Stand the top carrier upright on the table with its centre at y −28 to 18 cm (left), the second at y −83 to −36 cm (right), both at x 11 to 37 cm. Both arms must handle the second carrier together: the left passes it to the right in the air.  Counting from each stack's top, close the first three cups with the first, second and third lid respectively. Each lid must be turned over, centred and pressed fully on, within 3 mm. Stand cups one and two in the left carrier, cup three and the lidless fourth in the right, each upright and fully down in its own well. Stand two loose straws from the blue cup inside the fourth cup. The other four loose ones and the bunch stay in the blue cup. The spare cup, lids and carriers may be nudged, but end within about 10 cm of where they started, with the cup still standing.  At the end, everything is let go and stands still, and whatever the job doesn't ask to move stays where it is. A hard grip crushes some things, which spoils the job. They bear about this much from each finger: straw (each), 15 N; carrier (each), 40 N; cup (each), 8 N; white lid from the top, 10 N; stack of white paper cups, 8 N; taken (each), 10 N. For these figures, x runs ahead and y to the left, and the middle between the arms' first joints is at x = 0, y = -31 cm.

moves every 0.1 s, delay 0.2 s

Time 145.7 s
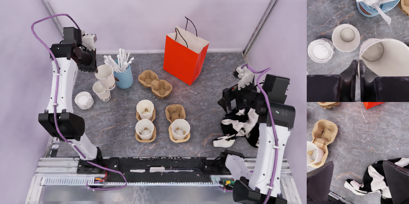C560 R568663350459557572587499550085 L429669392513583554599494486005

L539482474500512500500
L540483476501511499500
L538486478501510499500
L539490479500510499500
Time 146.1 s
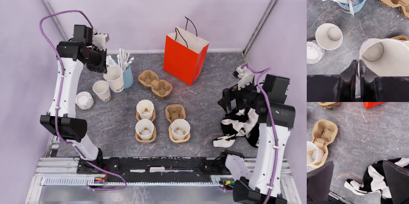C560 R568663350459557572587499550085 L442665386520583551596494472005

L540491481501510499500
L537493483501509499500
L538499485500509500500
L538503487500509500500
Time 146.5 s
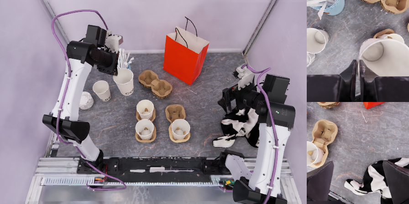C560 R568663350459557572587499550085 L456663381528583547591493459005

L537505490500508500500
L539511493500508500500
L540516497500508500500
L539519500501508500500
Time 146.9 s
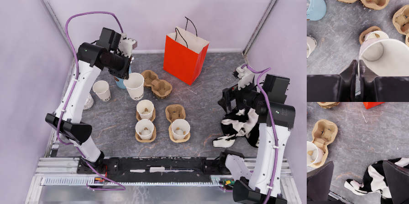C560 R568663350459557572587499550085 L468663376534584543585492448005

L540523501500508500500
L540526503501508500500
L539525504501507500500
L540527503501507500500
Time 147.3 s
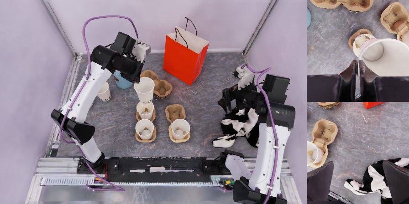C560 R568663350459557572587499550085 L480667374539584538578491438005

L541528504501508499500
L540529503501508499500
L541530503501508499500
L542531503501509499500
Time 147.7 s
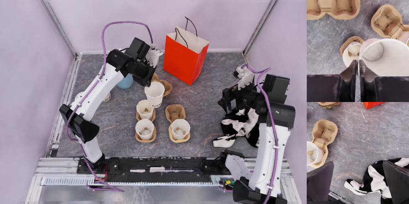C560 R568663350459557572587499550085 L492675373542584533572491431005

L541530502501509498500
L540532502501509498500
L538531501501509499500
L536528502501509499500
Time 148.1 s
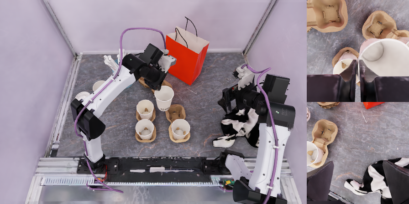C560 R568663350459557572587499550085 L503683373545584529566490426005

L529523501502508499500
L524519502502507498500
L520513502503506497500
L518512502503505498500
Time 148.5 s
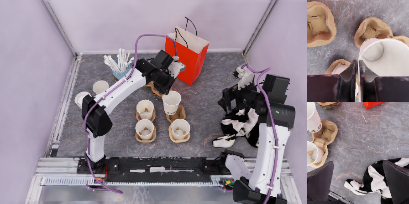C560 R568663350459557572587499550085 L512692373546585524561489421005

L516516500502505499500
L513517499501504500500
L511516499501504500500
L509513499501504500500
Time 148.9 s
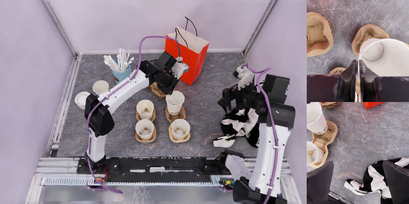C560 R568663350459557572587499550085 L516694374549584525558490419005

L508514498500504500500
L507516498500503500500
L506515497
L505514497
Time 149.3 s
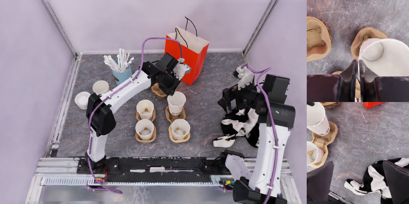C560 R568663350459557572587499550085 L518696374550583524557489418005

L504511497
L504509498
L503509498
L503508497
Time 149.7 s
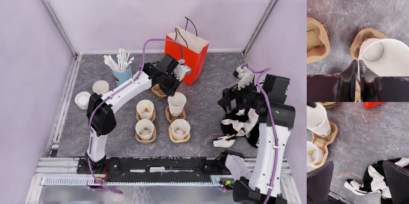C560 R568663350459557572587499550085 L519697374550583524556489418005

L503508497
L502507497
L502504499
hold
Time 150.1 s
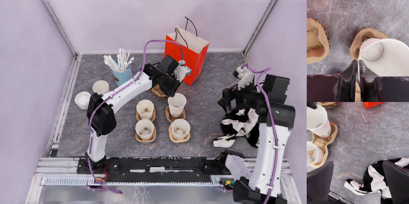C560 R568663350459557572587499550085 L519699374550583523556489418005

hold
hold
hold
hold
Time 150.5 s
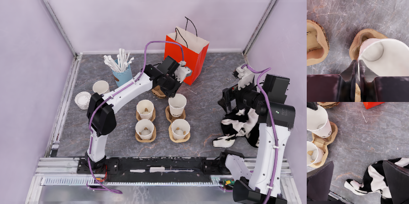C560 R568663350459557572587499550085 L520699374551583523555490417005

L499503499
L499505499
L499511499499500501500
L500514500
L501516501
L501516501
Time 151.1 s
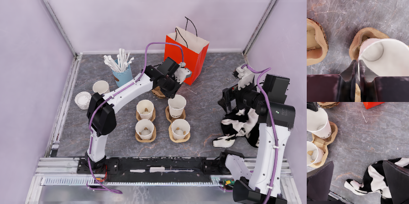C560 R568663350459557572587499550085 L519702373550584522555489417005

L502513502
L502509502
L503507503
L502507502
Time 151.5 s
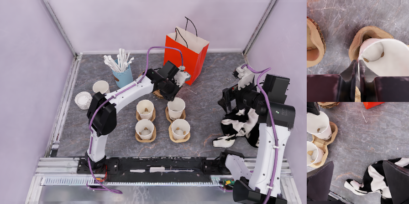C560 R568663350459557572587499550085 L519707373549585521555489417005

L502505502
L502505502
L502504502
L501503502
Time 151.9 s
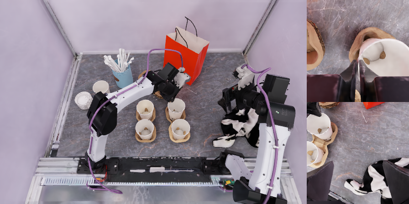C560 R568663350459557572587499550085 L519710373549584522555489417005

L500503501
hold
hold
hold
